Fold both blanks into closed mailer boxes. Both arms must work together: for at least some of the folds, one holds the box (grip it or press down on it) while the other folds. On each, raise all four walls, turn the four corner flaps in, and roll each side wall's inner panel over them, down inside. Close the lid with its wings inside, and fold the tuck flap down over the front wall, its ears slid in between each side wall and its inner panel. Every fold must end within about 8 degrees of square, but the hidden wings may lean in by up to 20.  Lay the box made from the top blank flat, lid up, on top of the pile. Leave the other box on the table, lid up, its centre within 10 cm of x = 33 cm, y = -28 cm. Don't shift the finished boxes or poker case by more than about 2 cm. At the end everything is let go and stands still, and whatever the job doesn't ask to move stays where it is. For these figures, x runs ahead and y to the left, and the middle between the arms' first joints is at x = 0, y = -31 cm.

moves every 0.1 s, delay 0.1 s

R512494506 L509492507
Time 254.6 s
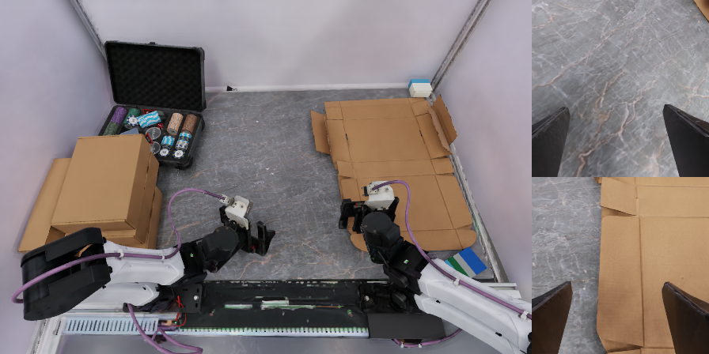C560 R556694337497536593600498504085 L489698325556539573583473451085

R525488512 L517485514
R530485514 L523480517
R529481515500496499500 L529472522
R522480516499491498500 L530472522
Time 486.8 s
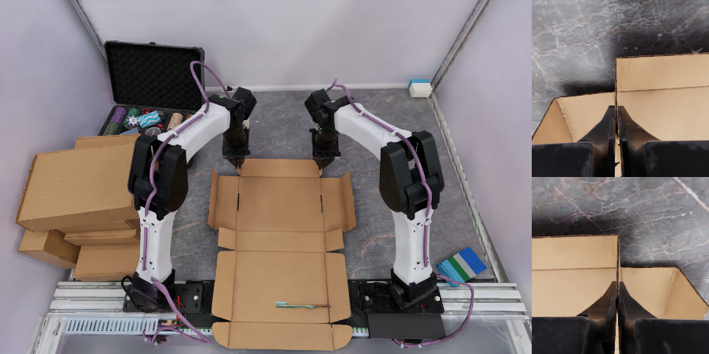C560 R535700372500598519600501497001 L472699374501598518600500496001

R495478533535501500499 L504487535533497498500
R495477533535501500499 L505485536533497498500
R496476532536502500499 L505484537534497498500
R496474533536502500499 L505482538535497498500
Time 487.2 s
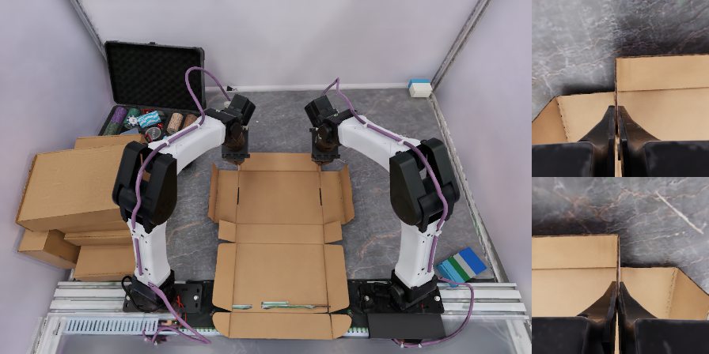C560 R534699376500591540600501497001 L472698377501592539600501497001

R496473533537502500499 L505481537535497497500
R496472533537501501499 L505479537536497497500
R496471533538501501499 L506477537536498497500
R497469532538502501499 L506475536537498496500
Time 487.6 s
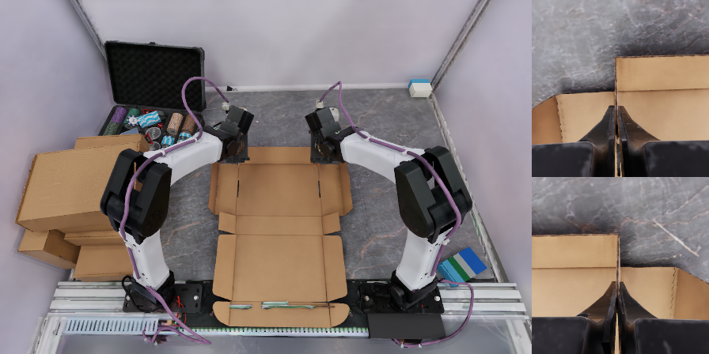C560 R534699381500578562600501498001 L471698382501579561600501498001

R496467531539502501499 L506473536537498496500
R497466529538502501499 L505472533537498496500
R498465527538502501499 L506471531536498496500
R499466524536502501499 L506471528535498496500
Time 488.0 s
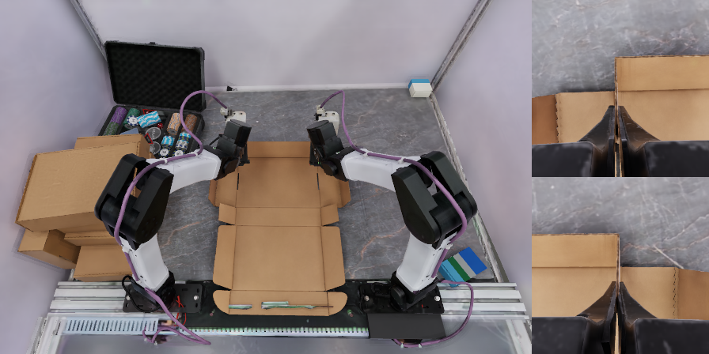C560 R533700384500564577600501498001 L471699386501565576600501498001

R500466521535503502499 L505471524534498496500
R501471517532503502499 L504475520531499496500
R501478513530503502499 L503482517528499496500
R502487508525503501499 L503490512524499497500
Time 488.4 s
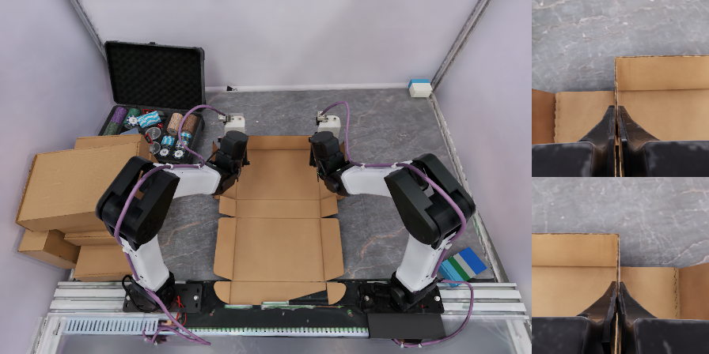C560 R533697388499542591600502500001 L470697389502544590600501498001

R504493504521503500499 L503498509520499497500
R505496500516503500499 L503501506516499497500
R505495499513503499499 L503501505513499498500
R506494498511504499499 L503500504511499498500
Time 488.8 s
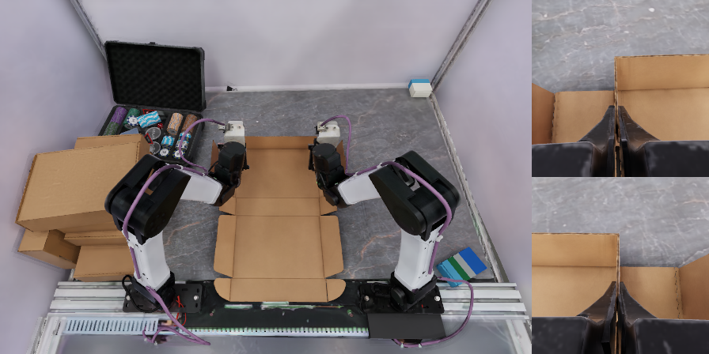C560 R533700388499533594600502501001 L470700389502536593600501497001

R505492499509504499499 L503497504509498498500
R506494497507503499499 L502500502507499499500
R506497497505503499499 L502502501505499499500
R506500495504502498499 L502505500504499499500
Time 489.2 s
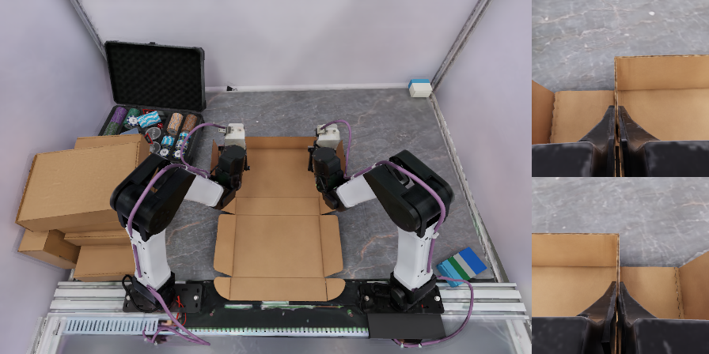C560 R533701388499530595600502500001 L470700389502533594600501498001

R506503495503502498499 L501508499503499500500
R507503494502502497499 L501509499
R506502494502502497499 L501507499503500500500
R506501494502502497499 L501506499503499499500
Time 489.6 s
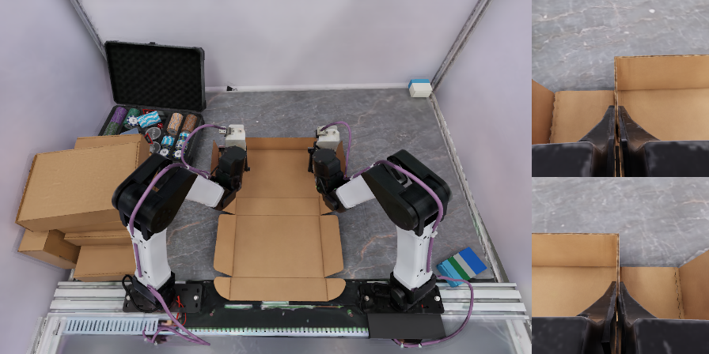C560 R533702388499530595600502500001 L470701389502533594600502498001

R506500495502503498499 L501504499503499499500
R506500495502503498499 L501504500503499499500
R506499495502503498499 L501504500503499500500
R506499495502502498499 L501504500503499500500
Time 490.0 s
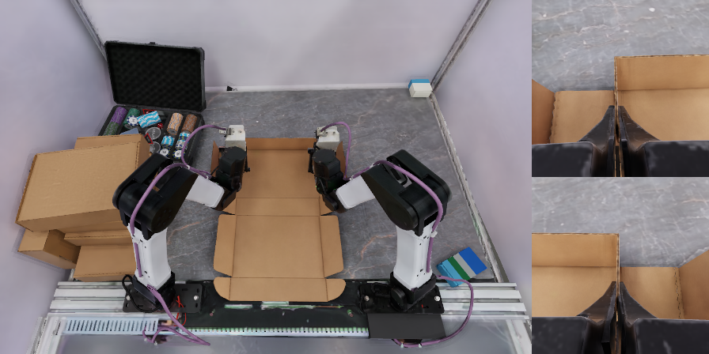C560 R533702388500530596600501500001 L471702389502533594600502498001

R505499497502502498499 L500503500503499500500
R504498500
R503498501 L498499501
R502498502 L497498501
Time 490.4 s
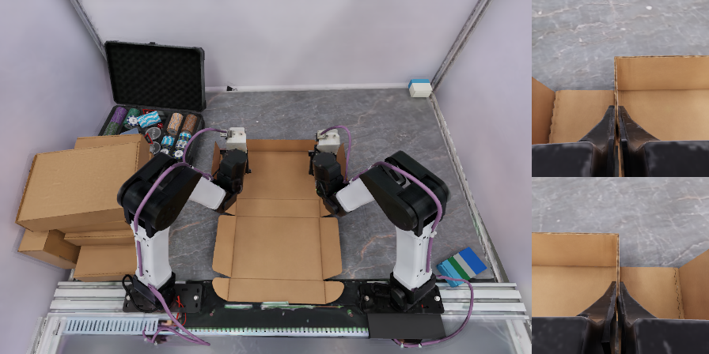C560 R534702386501528596600500499001 L471703389502531595600500497001

R502499501 L497499501
R502499501 L497499501
R502500501 L497499501
R502500501 L497500501
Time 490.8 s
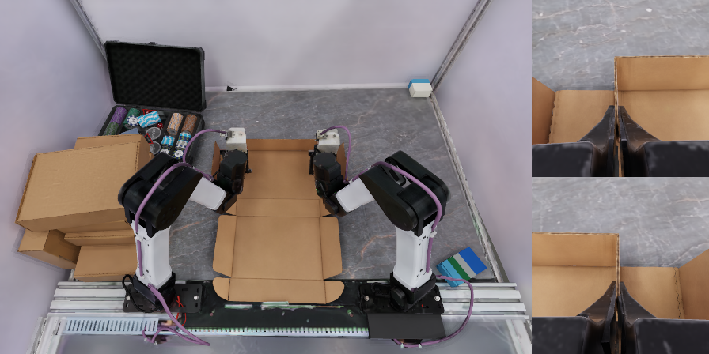C560 R534702387501528596600500499001 L471703389502530595600500498001

L498500501
L498500500
L498500500
L498500500
L498500500
R500500500500500500525 L498500500500500501525
R500500500500500500525 L499500500500500501525
R499499500500500501521 L500501500500500500522
R495496502501499503500 L505503498498502498500
